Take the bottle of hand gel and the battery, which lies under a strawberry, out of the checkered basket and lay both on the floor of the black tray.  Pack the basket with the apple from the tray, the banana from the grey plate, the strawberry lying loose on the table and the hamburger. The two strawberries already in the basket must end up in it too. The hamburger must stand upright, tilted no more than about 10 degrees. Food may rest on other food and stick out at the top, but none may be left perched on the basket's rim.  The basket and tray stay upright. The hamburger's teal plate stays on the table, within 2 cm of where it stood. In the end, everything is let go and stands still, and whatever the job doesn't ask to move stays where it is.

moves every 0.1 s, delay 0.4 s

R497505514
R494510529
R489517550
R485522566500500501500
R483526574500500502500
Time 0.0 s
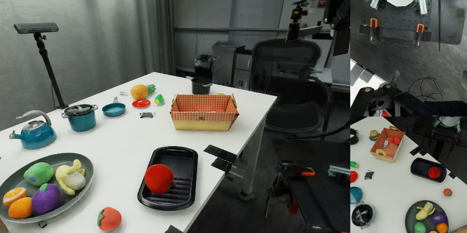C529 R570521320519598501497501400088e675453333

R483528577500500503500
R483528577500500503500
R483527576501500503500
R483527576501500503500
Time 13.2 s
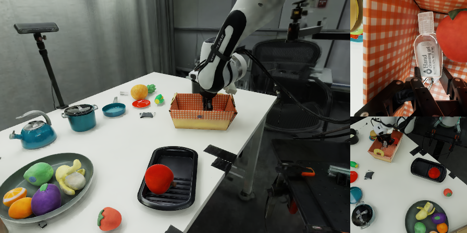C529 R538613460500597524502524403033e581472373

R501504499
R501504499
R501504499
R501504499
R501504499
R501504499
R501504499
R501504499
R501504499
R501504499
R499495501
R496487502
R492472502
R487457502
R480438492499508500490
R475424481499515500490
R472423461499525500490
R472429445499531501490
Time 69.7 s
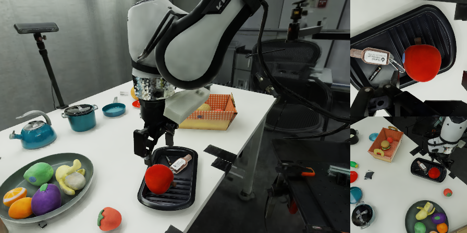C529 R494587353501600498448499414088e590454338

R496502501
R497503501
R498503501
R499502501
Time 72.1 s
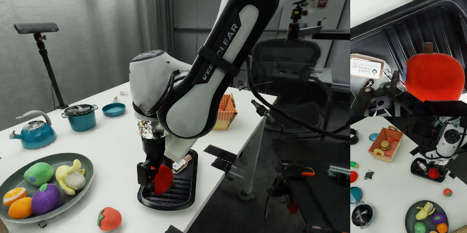C529 R493610355502600502450502414088e576465338

R501493498498500500460
R502494498499499500460
R503494498499499500460
R503494498499499500460
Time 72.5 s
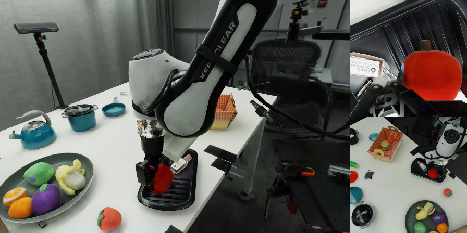C529 R492609355501600501449501414071e576465339

R503494498
R503495498
R504496498
R505497499
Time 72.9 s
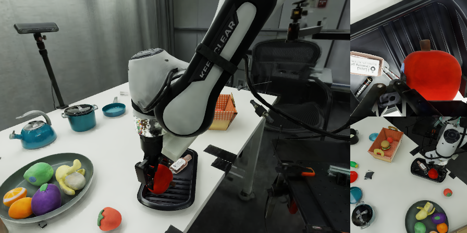C529 R492609355501600501448501414068e576465339

R506499499
R505499499
R503500500
hold
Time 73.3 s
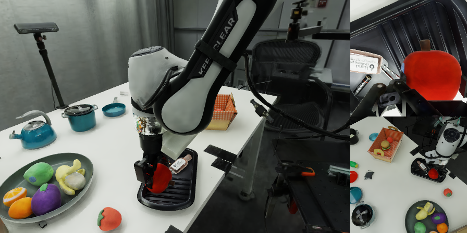C529 R491607354500600500449500414068e577464339

hold
hold
hold
hold
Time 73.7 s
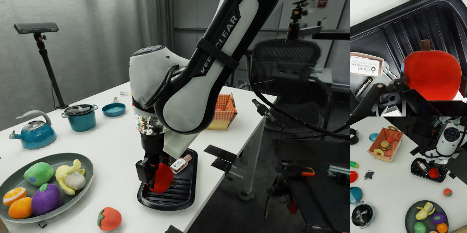C529 R492607354501600500449500414068e577463338

R501490499
R502481499
R505464501
R508451504
R514438516500499500490
R520431528501497500490
R525434545505485501490
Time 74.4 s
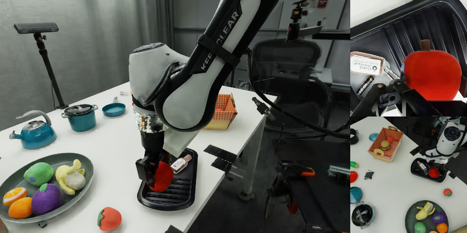C529 R493605354501600500449500414068e579462338

R528440558509474501490
R530452569512466501490
R530462575513463500490
R529472578513461500490
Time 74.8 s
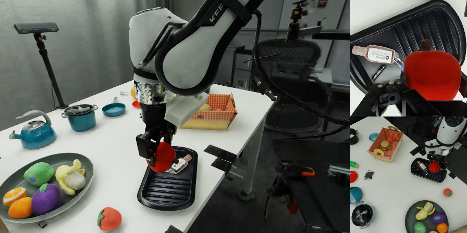C529 R495588358501600499451499413068e589455339

R527478580513461500490
R524484582513460501490
R521487583513460502490
R519491584514459503490
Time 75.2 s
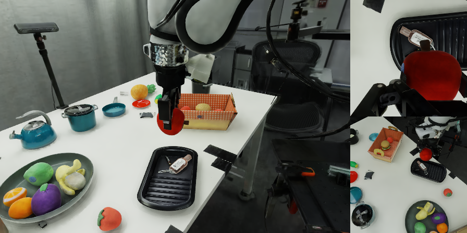C529 R504571381498600509486509401068e603448343

R518493584514459503490
R517499584515459503490
R516505583514459502490
R510520576513461502490
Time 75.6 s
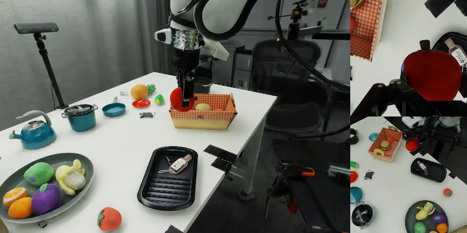C529 R512567405493598517525518405068e609446347

R502522555510471502490
R498532551511473502490
R493528537509479501490
R490542534510475502490
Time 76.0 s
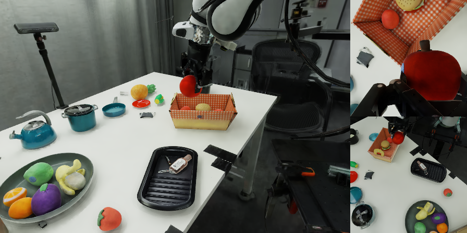C529 R518566426483596523556528422068e610446351

R489534526508481502490
R487549529509476502490
R485556524510476502490
R483563521509476502490
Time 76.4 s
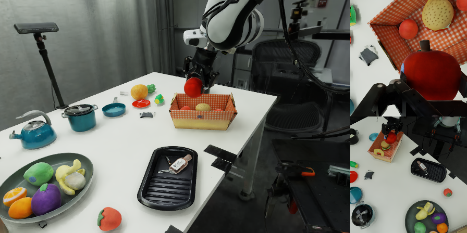C529 R521574438476594524574534442068e605449356

R483558516507484502490
R481550512504492503490
R480536510503497504490
R480526508503499504490
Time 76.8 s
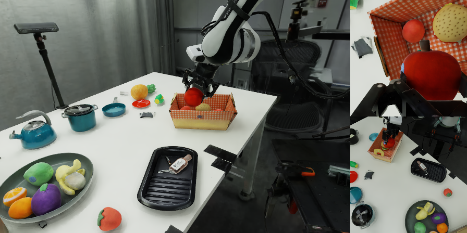C529 R521586442470592524586537464068e600455365

R483515509502499504490
R486509508502500503490
R487505508501500503516
R488503508502500503516
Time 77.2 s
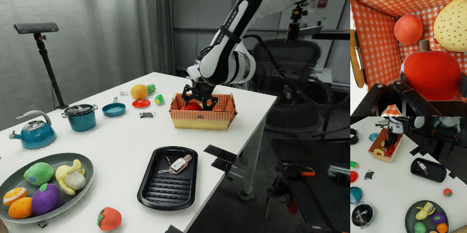C529 R520601443469592524589537474068e595462375

R489503507502500503516
R489503507502500503510
R491503506501500503500
R494503506
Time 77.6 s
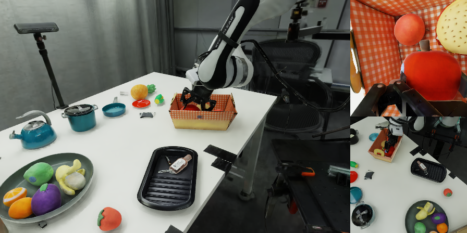C529 R519603443468592524589537475070e594465377

R498502505
R499500503
hold
R499499498
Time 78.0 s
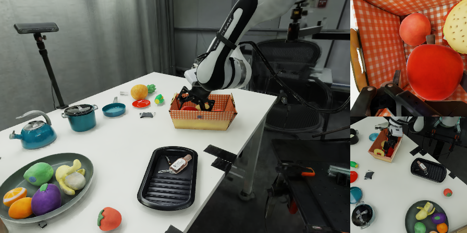C529 R516604444466591525588540475084e593466378

R500499498
R501499498
R502499499
R502499499
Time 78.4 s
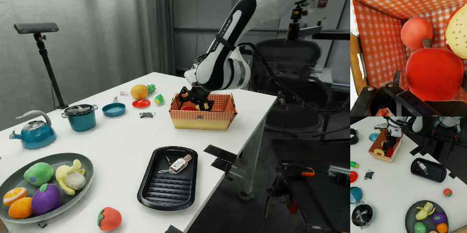C529 R516604445465590525588541475083e594467380

R502499499
R502499499
R502499499
R502499499
R502499499
R501499499
R501499498
R501499498
R501499498
R501499499
hold
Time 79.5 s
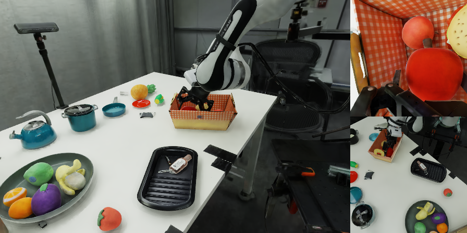C529 R516604445465590525588541476083e594467380

hold
R503490497
R505481496
R508467492
R511456489
R513443479497504498500
R513434469495507497500
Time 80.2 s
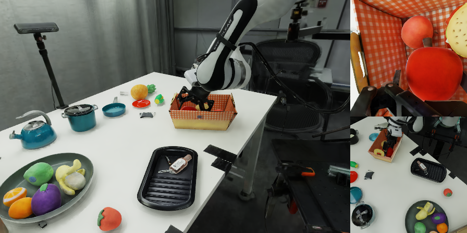C529 R516603445465590525588541476083e595465378

R504438452494512496500
R494445437492515496500
R483466425491517496494
R476485423491518496494
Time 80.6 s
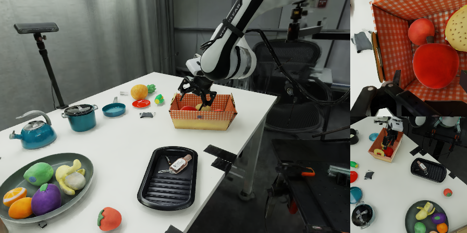C529 R518592443465590526587541474083e599459372

R471501427492518496500
R468510432492519496500
R465513435493519495500
R462513438493519495500
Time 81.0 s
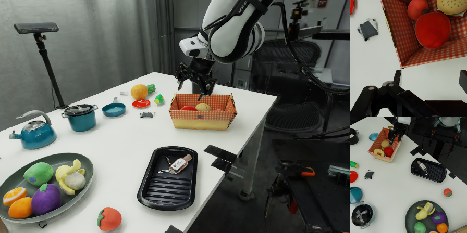C529 R514576426472593525584536459080e604449355

R457512441494518495500
R454513442494518495500
R452515441494518495500
R451516438494518495500
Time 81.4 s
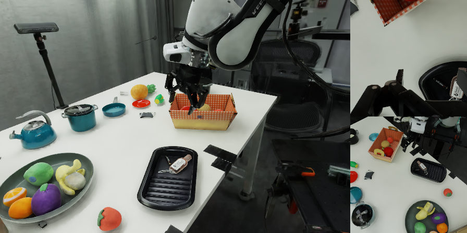C529 R506577402479596520575529441077e603448348

R450517436493518495500
R450518434492518495500
R449518432491519495500
R449518431491519494500
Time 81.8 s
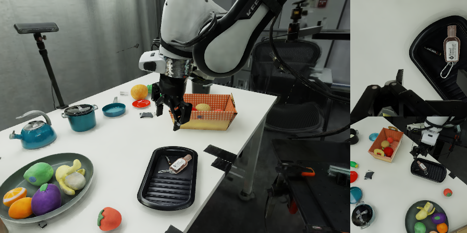C529 R496580382486597517564522426077e597450344

R449519430491518494500
R448519428491518495500
R451520431492517495500
R454519434492516495500
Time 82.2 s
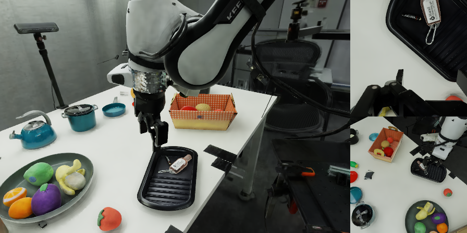C529 R485583362492599512549515414077e589455339

R461518444493513495500
R466516452493511496500
R475513468495507497500
R483510480496504497500
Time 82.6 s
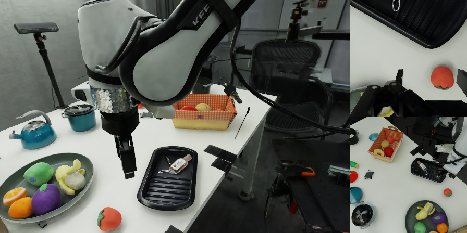C529 R473586342497600506533507406077e579462335

R489507487497502497500
R492506490497501498500
R493505490497500498500
R494505490497500498500
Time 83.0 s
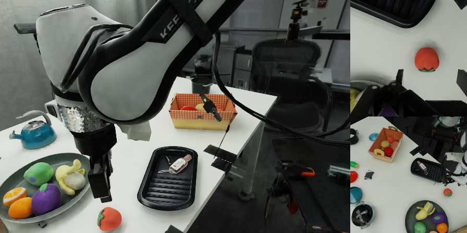C529 R466589331499600503523503403077e573468331

R494505491497499498500
R495504493
R497503497
hold
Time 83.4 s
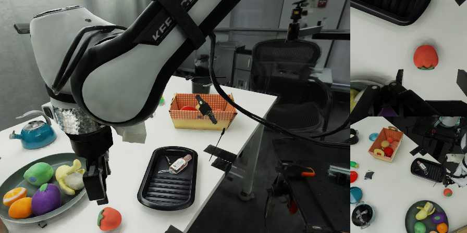C529 R465589330500600502521502402077e572469331

hold
R501498502
R501498502
R502498501
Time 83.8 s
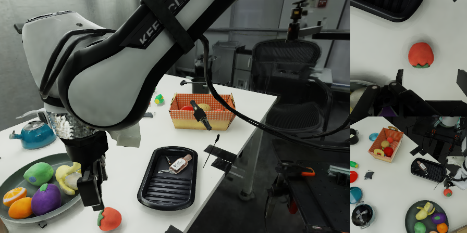C529 R463591327501600500521500402077e570472331

R502499501
R502499500
R502499500
R502499500
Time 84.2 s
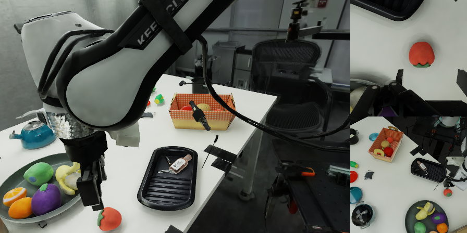C529 R463591328501600500522500403077e569472330

R502499500
R501513500
R501527501
R500544501
R498556501
R495556501
R494551501
R492539500
R490529499500500503500
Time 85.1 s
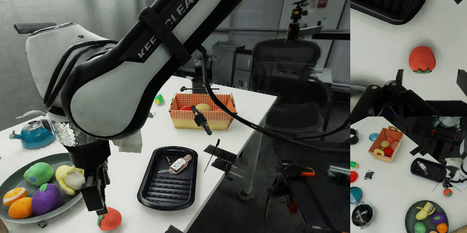C529 R465596328503600500522499402077e568474330

R489518499500500503500
R489510499499500503500
R489506498499500503500
R490504498499500503500
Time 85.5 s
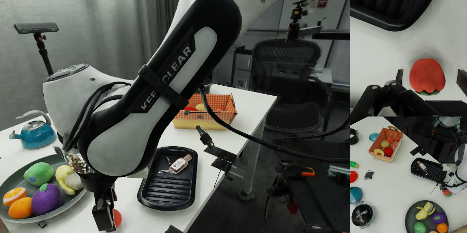C529 R466611328504600501522500402077e564480330

R490503499499500503460
R491503499499500503460
R493503499499500502460
R494503499499500502460
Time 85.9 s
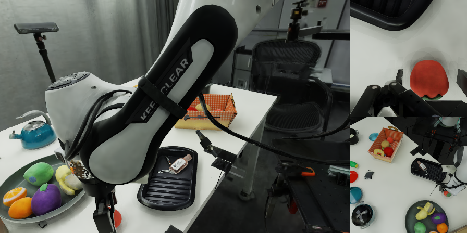C529 R466613328504600501522500402077e563482330

R494503499499500502460
R495504499499500502460
R495504499499500502460
R496504499499500501460
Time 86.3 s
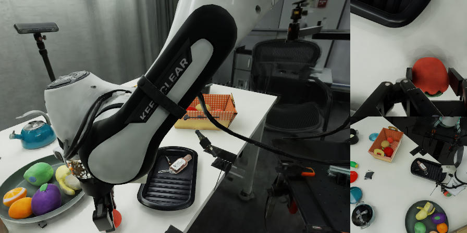C529 R465613328502600501522500402049e563482330

R497503499499500501460
R497502499
R497501499
R498501499
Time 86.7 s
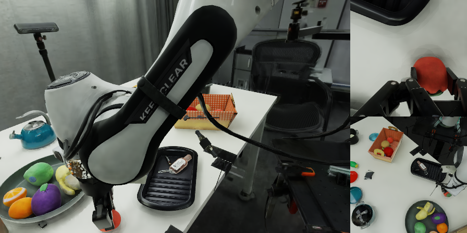C529 R464613328502600501522500403043e563482330

R498501499
R499501499
hold
hold
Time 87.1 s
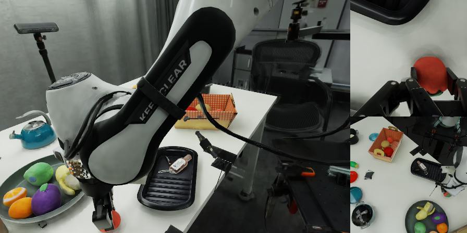C529 R464613328501600500522500402043e562483330

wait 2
R500491500
R500482500
R503466504
R508451507
R518434518502508497490
R529423528503515494490
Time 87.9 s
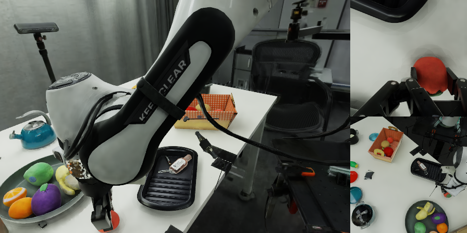C529 R462613328500600500522500403043e563482330

R542422541504522492490
R552427550504526492490
R560439557504528491490
R565450561504529491490
